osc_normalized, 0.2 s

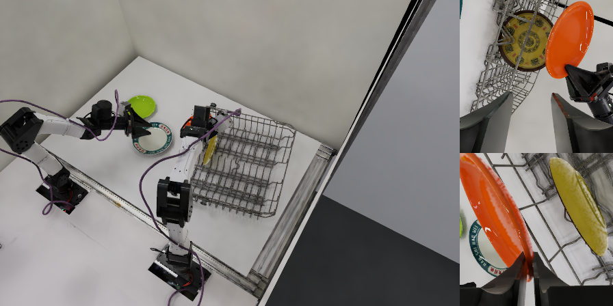R 426 -106 194, 60 25 -76, -28 -82 -49, 6. L 357 116 157, 70 -62 -34, 38 -8 92, 40. Camera -151 -598 1257, 45 28 -85, 53 -85 0

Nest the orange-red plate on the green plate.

[-0.003, 0.052, -0.041, 0.052, 0.033, 0.005, 1.00, 0.015, -0.066, 0.016, -0.006, -0.009, -0.018, 0.06]
